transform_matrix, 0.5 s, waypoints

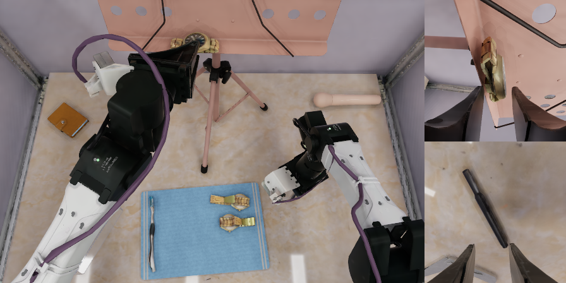R 397 -250 77, -11 15 -98, 86 52 -2, 35. L 509 35 462, 97 -15 -17, 16 -3 99, 28. Camera 148 -6 929, 38 0 -92, 0 -100 -1
right matrix: -0.506 0.856 -0.106 0.397 0.843 0.517 0.147 -0.250 0.181 -0.015 -0.983 0.077; gripper: 0.035
left matrix: 0.154 0.164 0.974 0.509 0.988 -0.035 -0.150 0.035 0.009 0.986 -0.167 0.462; gripper: 0.028

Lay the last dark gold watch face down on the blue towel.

right matrix: -0.505 0.857 -0.106 0.397 0.845 0.515 0.142 -0.250 0.176 -0.018 -0.984 0.078; gripper: 0.036
left matrix: 0.154 0.160 0.975 0.509 0.988 -0.028 -0.151 0.035 0.003 0.987 -0.163 0.465
